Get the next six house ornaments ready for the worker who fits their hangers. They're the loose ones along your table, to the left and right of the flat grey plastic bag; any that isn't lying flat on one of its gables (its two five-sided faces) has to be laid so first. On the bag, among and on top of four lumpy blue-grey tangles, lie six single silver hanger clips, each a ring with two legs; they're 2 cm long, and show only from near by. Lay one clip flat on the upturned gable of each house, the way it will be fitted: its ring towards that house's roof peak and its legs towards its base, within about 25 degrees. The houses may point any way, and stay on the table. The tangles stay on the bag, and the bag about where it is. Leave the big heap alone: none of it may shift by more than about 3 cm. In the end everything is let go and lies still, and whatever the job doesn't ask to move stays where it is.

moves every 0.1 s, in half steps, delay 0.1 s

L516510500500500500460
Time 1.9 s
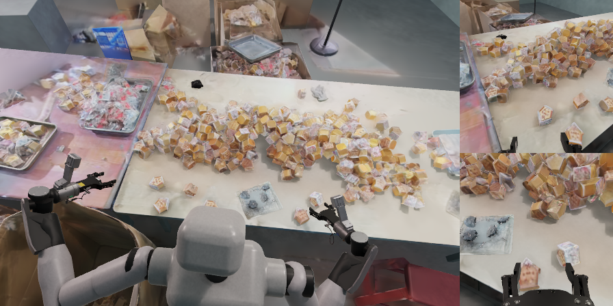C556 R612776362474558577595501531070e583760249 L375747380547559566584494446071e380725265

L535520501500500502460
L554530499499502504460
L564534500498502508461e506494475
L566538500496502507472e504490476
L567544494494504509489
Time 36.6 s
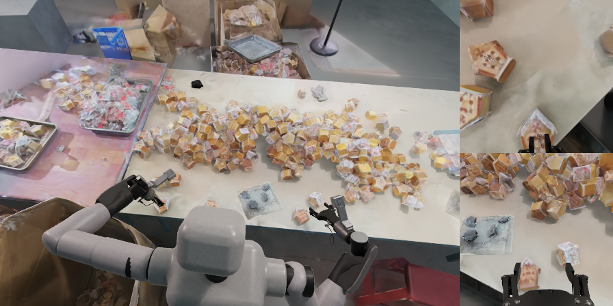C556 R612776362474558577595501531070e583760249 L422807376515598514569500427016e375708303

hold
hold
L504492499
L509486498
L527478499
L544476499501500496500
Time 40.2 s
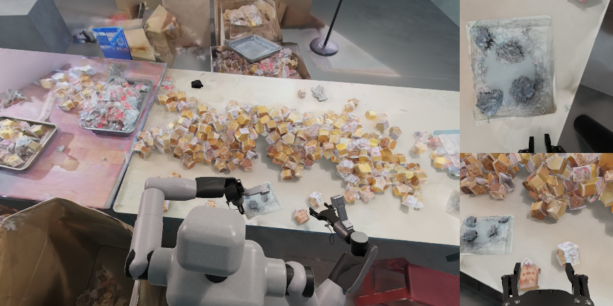C556 R612776362474558577595501531070e583760249 L527807367516599503527499404016e440719353

L522508503501508504500
L517512498501506504500
L515514498501506502500e538466505
L516514496500506502500e538460505
L506510508501506504500
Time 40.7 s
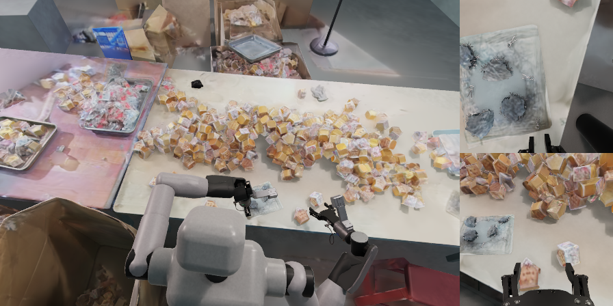C556 R612776362474558577595501531070e583760249 L533810366514599502521500402016e450714354

L507510504
L510508501500502500500
L509508498500504500500e521484499
L509510496e523482500
L506508501501504502500
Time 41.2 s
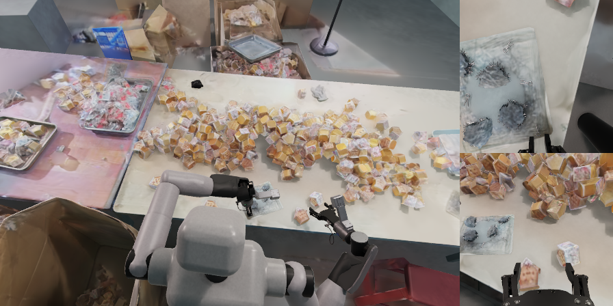C556 R612776362474558577595501531070e583760249 L535812367513599502518500402016e455711354

L504504501
hold
hold
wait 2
L500510500
L500518500500502500500
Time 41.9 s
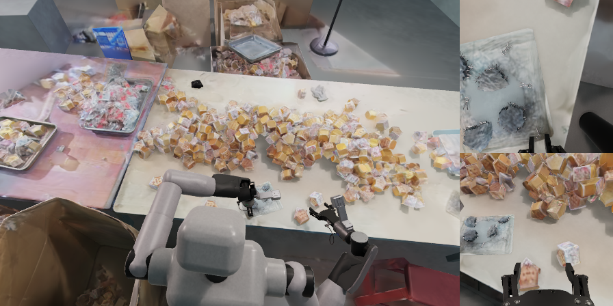C556 R612776362474558577595501531070e583760249 L535813367512599502517500402016e457710354

L500522498
L501514496
L501512496
L500512498
L499514498
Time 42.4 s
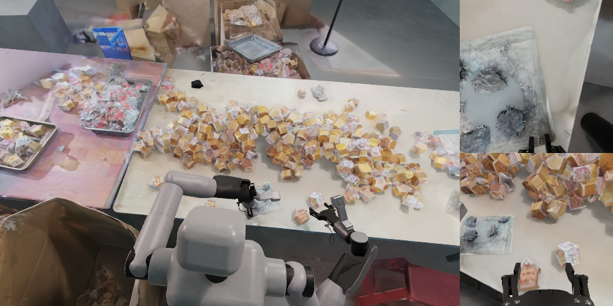C556 R612776362474558577595501531070e583760249 L536816367512599502516500401016e458711354

L499514498
L501514496
L501510496
L501504496
L499504496
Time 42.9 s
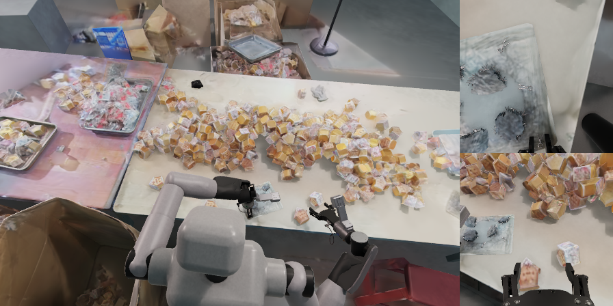C556 R612776362474558577595501531070e583760249 L536818367512599502517500401016e459712353

L499504496
L499502498
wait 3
L499502498500502500483
L499502498500502500483
L500500500500500500492
L501498502500500500494
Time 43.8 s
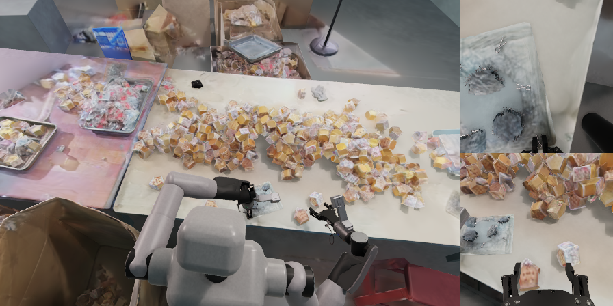C556 R612776362474558577595501531070e583760249 L536819366512599502516500401006e459712353

L501498502500500500494
L501498502500500500494
hold
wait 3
L493488504
L486478507
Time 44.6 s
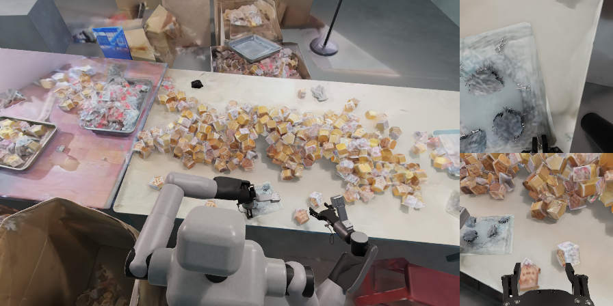C556 R612776362474558577595501531070e583760249 L535818367512599502516500401007e457711354

L464470513500498500494
L448464520499496498494
L437466527499494498494
L437468527497494497494
L436474525497496497494
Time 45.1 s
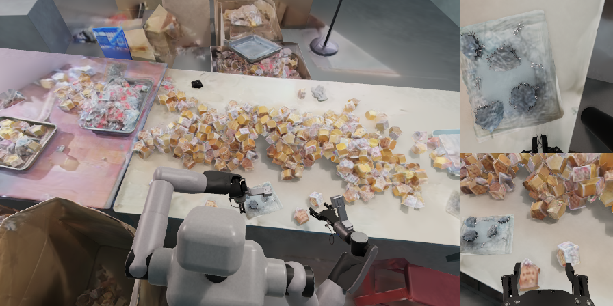C556 R612776362474558577595501531070e583760249 L523810371513599500519498402007e446705355

L433476526499496498494
L432478526499494498494
L432480526497494497494
L430482525497496497494
L430482525499496498494
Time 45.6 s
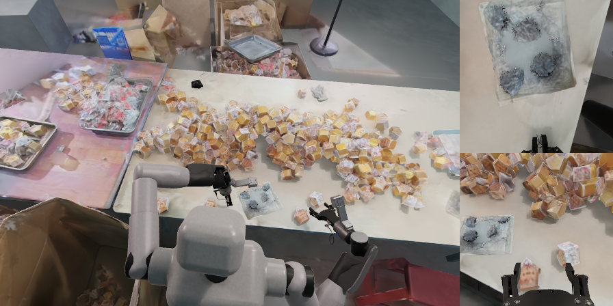C556 R612776362474558577595501531070e583760249 L507805378516599498522495403007e431699355

L430484525499494498494
L432486524499494498494
L430486524
L430488524498496500494
L430488525498494500494
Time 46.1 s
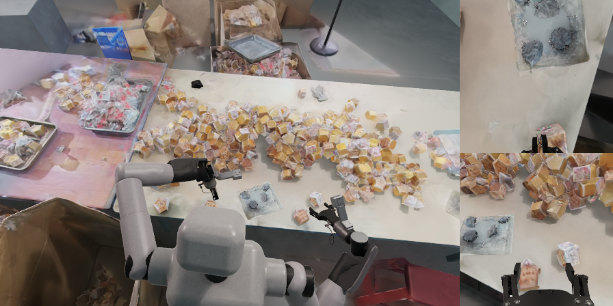C556 R612776362474558577595501531070e583760249 L490802383517598497525493404007e419693351

L430490525500494500494
L427492527500494500494
L428494523
L428494525500494500494e454504476
L428494525502494500494e455510474
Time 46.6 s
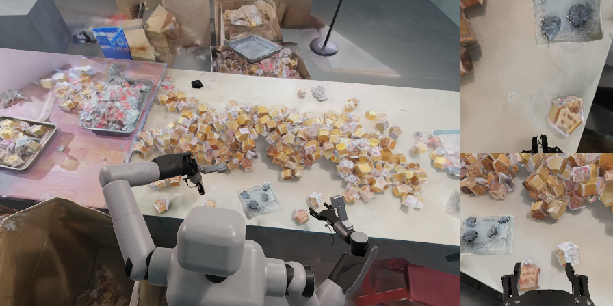C556 R612776362474558577595501531070e583760249 L474800389517598497528493404007e410690347

L431498522500494500494
L431500522500494500494
L428498525502494500494
L426500523e465512475
L426500523501496502494e467518475
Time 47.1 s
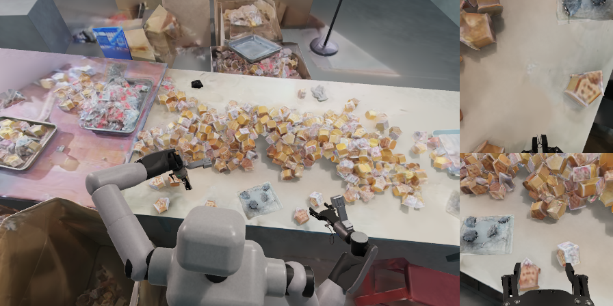C556 R612776362474558577595501531070e583760249 L456799395516599499532494405007e402690342

L431504520502492500494
L433506520502494500494
L429508519
L427506521501496502494
L425506520503494503494e478518482
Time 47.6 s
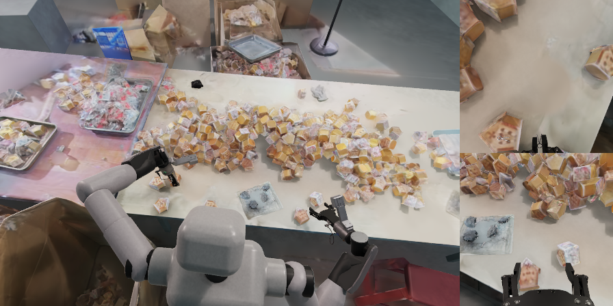C556 R612776362474558577595501531070e583760249 L437800400515599501535496406007e396693337

L427508521503494503494e480522482
L432514518
L458510510
L461510507501496502494
L461510509
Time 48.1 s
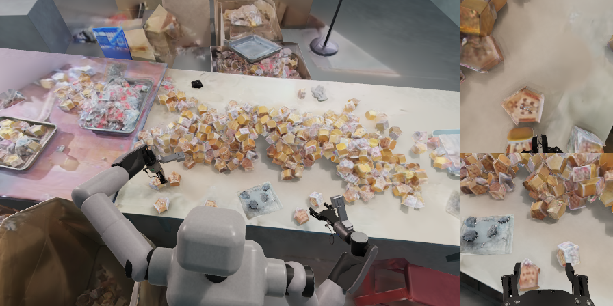C556 R612776362474558577595501531070e583760249 L424802404513599503538498407007e393696335

L454512509
L472510505500498502494
L479512503e495516497
L481512503e497516497
L481512501500496500494
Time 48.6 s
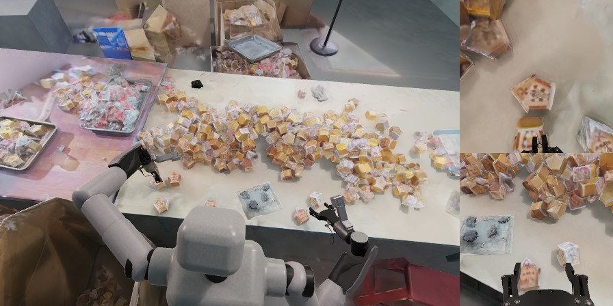C556 R612776362474558577595501531070e583760249 L415804407512599504539499408007e393698334

L485510502
L489508503
L491508502
L492508500
L492508500
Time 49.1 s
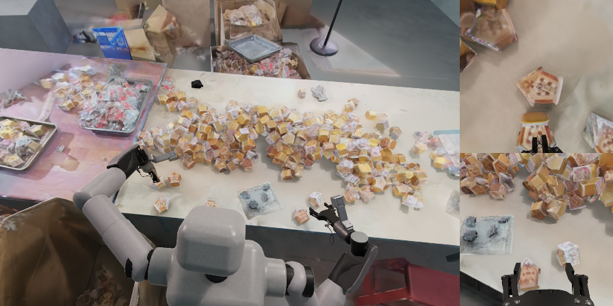C556 R612776362474558577595501531070e583760249 L412806407511599505540500408007e393699334

L491508502
L496506501
L499504498
L501502496
L501502496
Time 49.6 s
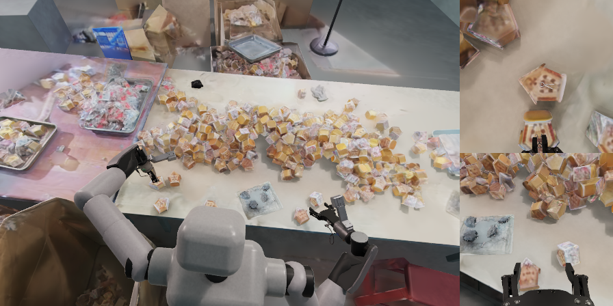C556 R612776362474558577595501531070e583760249 L411807408511599505540500408007e393700335

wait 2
R500508508498500500460 L500502498500500500524
R500518516498500501460 L500502498500500500524
R501518521498502501460 L500502500500500500519
R501518521494504500461e534480496 L500496500
R501520521489504501472e544474497 L498490501
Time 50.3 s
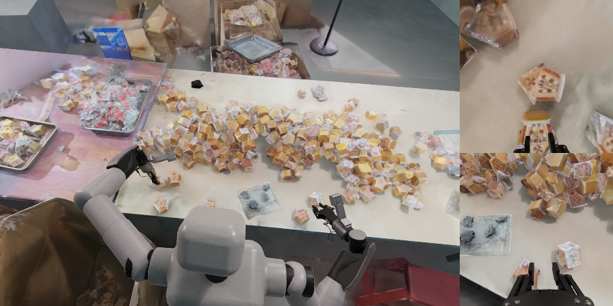C556 R612779365475559577596503529020e585760251 L411807408511599504540500408029e393700335

R501530513483502502488 L498486501
R500526516485504502500 L498486501
R500520523487504501500 L500486500
R500520523489504501500 L494480500
R503520521489504501500 L488474499
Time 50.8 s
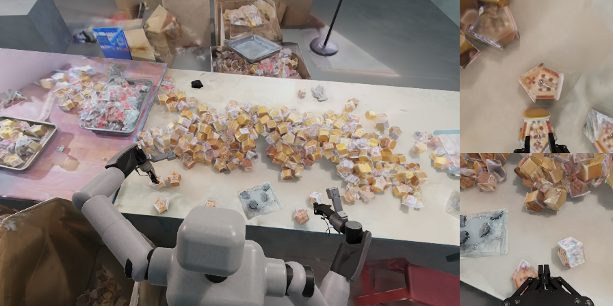C556 R612786370477568569597508525000e592757254 L411804407511599504540499408029e392698333

R501522519487504503500e523492524 L484472500
R501520521487504503500e524490527 L484472498
R501520519487504501500 L486472499
R501522519489506501500 L482476499
R502524515487506501500 L478478498
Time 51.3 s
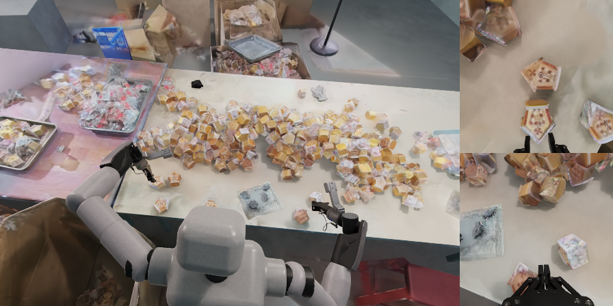C556 R612792374478575562597513519000e596756261 L407798407511599504540499408029e390695331

R500526515487506501500 L474480497
R500524515487506501500 L474480497
R500524515489504501500 L476482498
R501512511 L474482497
R503502505 L474484497e487502484
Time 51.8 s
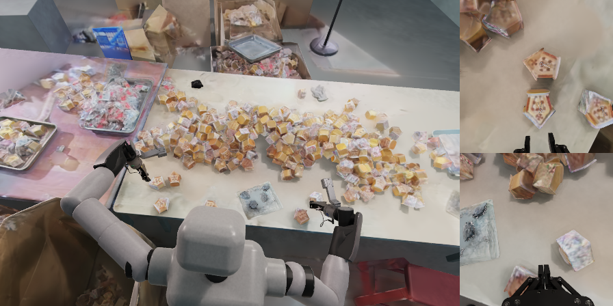C556 R612798377479581556598515514000e598756266 L401794405511599504540499408029e388694328

L476486498
L480490499
L480490499
L482490499
L484490500
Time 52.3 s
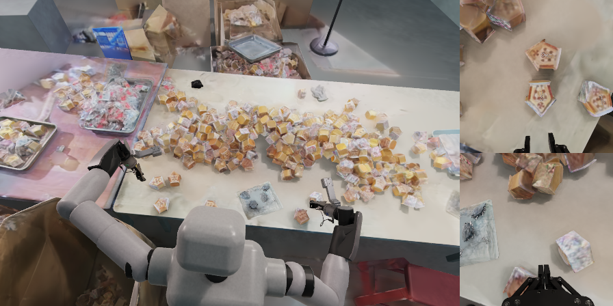C556 R612798377479581555598515514000e598756267 L396791404511599504540499408029e386694326

L486490499
L487488501
L489490501
L489490501
L490490499
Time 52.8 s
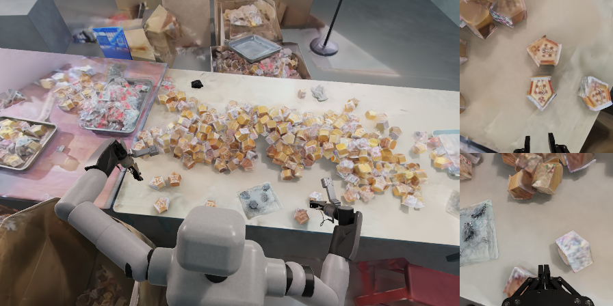C556 R612798377480581555598515514000e598756267 L393789404511599504540499408029e385693325

L492490500
L492492500
L492492500
L492492500
L491490502
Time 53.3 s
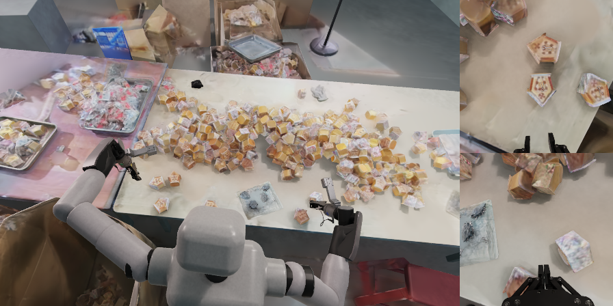C556 R612798377480581555598515514000e598756267 L392788403511599504540499408029e384693324

L489490501
L489490501
L490492499
L492492500
L496494501
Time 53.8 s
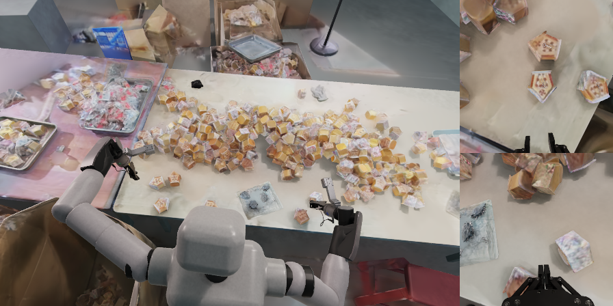C556 R612798377480581555598515514000e598756267 L390786403511599504540499408029e384693323

L498496501
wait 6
R500512500
R500524500
R498532501
R498526501
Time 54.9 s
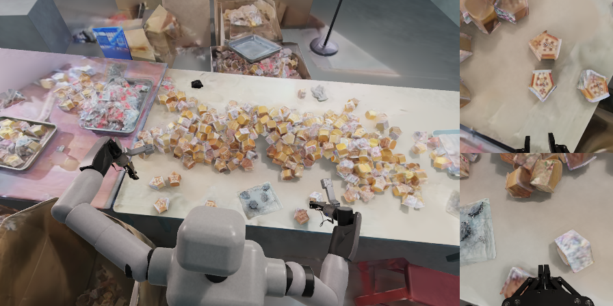C556 R613801377480581555598515514000e597756267 L390786403511599504540500408029e384692323

R501524502
R505526505
R507528506
R505522505
R508518508
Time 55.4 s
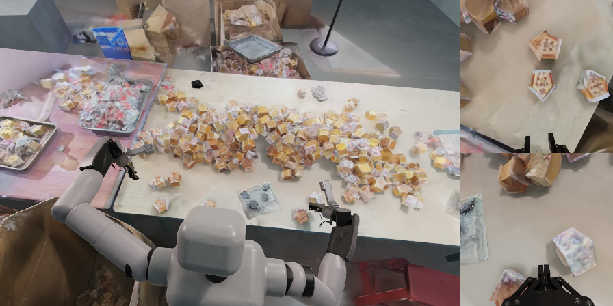C556 R614807378480581555598515514000e596757268 L390786403511599504540500408029e384692323

R512518511
R515504514
R518490517
R520482518
R519480515
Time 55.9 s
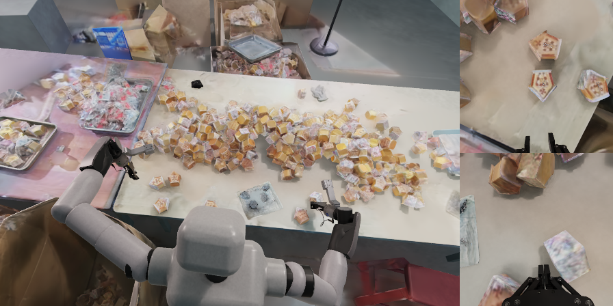C556 R618808381480581555598515513000e598756272 L390786403511599504540500408029e384692323

R515478514
R513478514
R513480514
R517480515
R517480515
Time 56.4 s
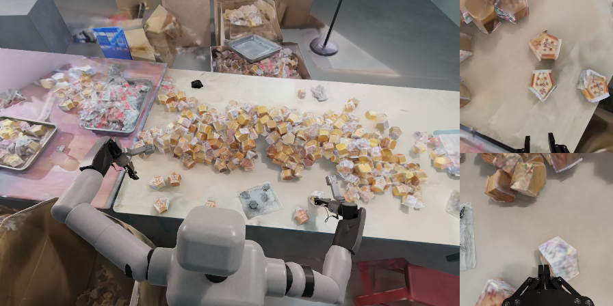C556 R622803384480581555598515514000e601753276 L389786403511599504540500408029e384692323

R518484517
R520488518
R520490518
R520490518
R512494511
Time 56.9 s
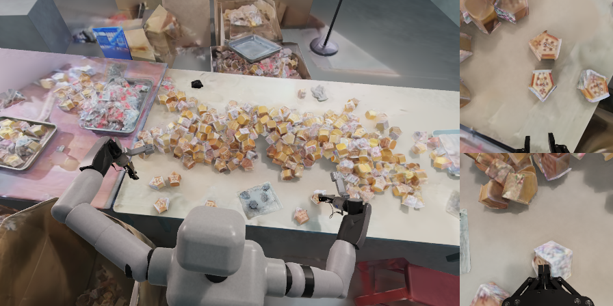C556 R627801388480581555598515513000e604751280 L389786403511599504540500408029e384692323

R510496511
R512498511
R515498514
R514498512
R510498511
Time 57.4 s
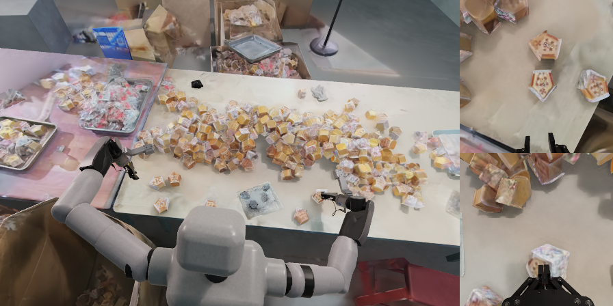C556 R630801390480581555598515513000e605749284 L389786403511599504540500408029e384692323

R510496511
R508496508
R512490511
R517486515
R520480518
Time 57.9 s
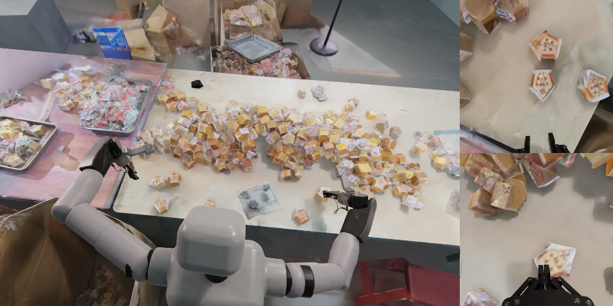C556 R634799393480581555598515513000e606747287 L389786403511599504540500408029e384692323

R517482515
R508488508
R501496504
hold
hold
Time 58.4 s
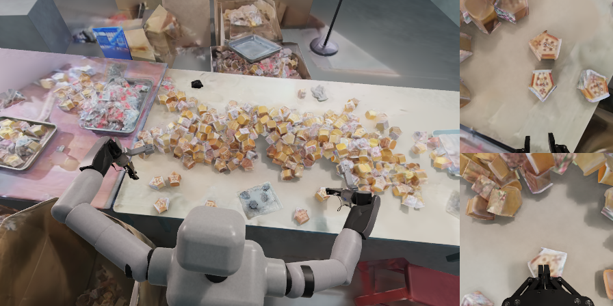C556 R636797395480581555598515513000e607745290 L389786403511599504540500408029e384692323

R486500499500500500532
R476500498500500500532
R468504494499496498525
R468506494495492495507
R468508494494490492500
R468506494494488490500
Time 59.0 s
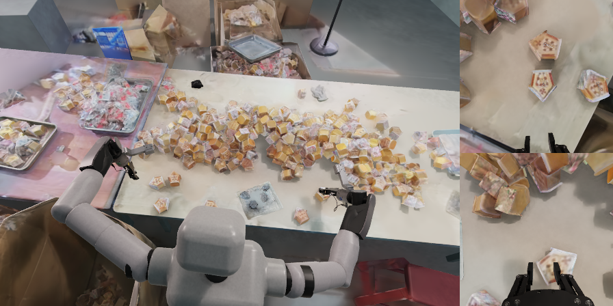C556 R630797394481583553598512517032e607746288 L389786403511599504540500408029e384692323

R468504494496490491500
R468504494496490493500
R468508494494490492500
R468508494494488492500
R468504494494488492500e512488495
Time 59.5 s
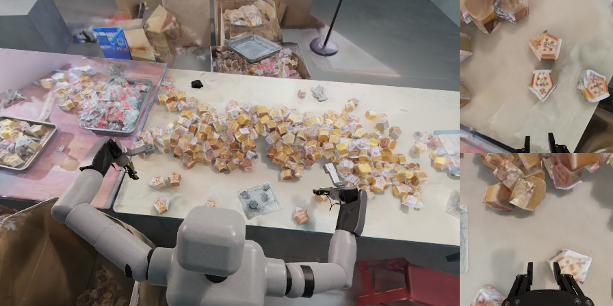C556 R622798393483586547597505526032e607746287 L389786403511599504540500408029e384692323

R470504495494488492500e512488495
R473504493494488490500
R470502497494488490500
R468502496494488492500
R468502496496488493500
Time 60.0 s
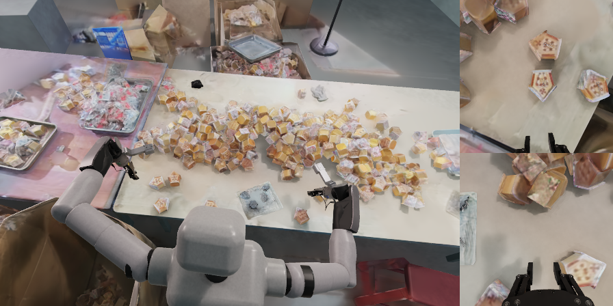C556 R616799392485590542594500534032e609744287 L389786403511599504540500408029e384692323

R470502497496490493500
R468504496494490492500
R468502498493488494500
R469500498495488495500
R472500497496488493500
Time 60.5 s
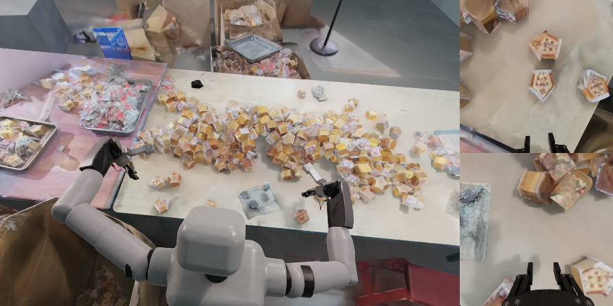C556 R608800391487593535590496544032e609743288 L389786403511599504540500408029e384692323

R470502497496488493500e510484509
R468504496493488494500e510482511
R472502497494488492500
R469502498496488493500
R469502498495488495500
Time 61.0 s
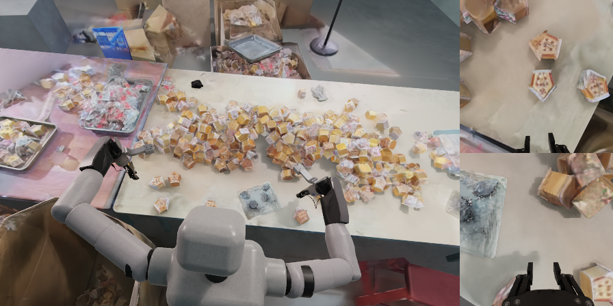C556 R602801390490595530585493552032e611740291 L389786403511599504540500408029e384692323

R470504497493488494500
R469502498493488494500
R466502497495486497500
R465502499495486497500e505482520
R468504498493488494500e507478522
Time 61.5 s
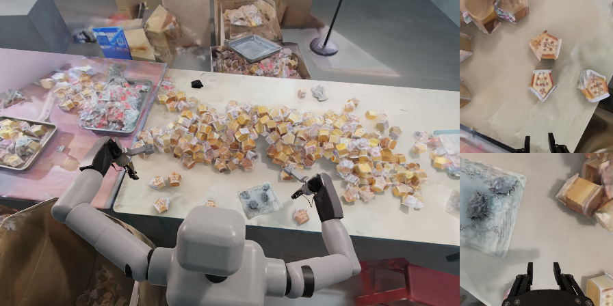C556 R593803389491597523578493562032e611738295 L389786403511599504540500408029e384692323

R475502500494488492500
R471502499495488495500
R468504498495488497500
R466506497493486496500
R468506498493486496500
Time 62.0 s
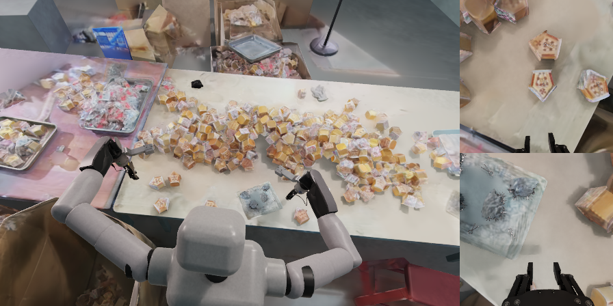C556 R587805388494599516571493570032e611735300 L389786403511599504540500408029e384692323

R469504500495488497500e500480525
R469506498495488497500e502478525
R478506498495488495500
R478506498495490497500
R475506500495490497500
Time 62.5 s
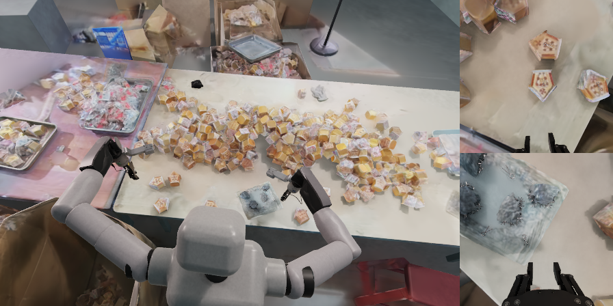C556 R580807387496599510563494577032e610732306 L389786403511599504540500408029e384692323

R477506500495490497500
R480506499496492499500e498480522
R482504499496494499500e501478519
R493502502497494497500
R489506501498494500500
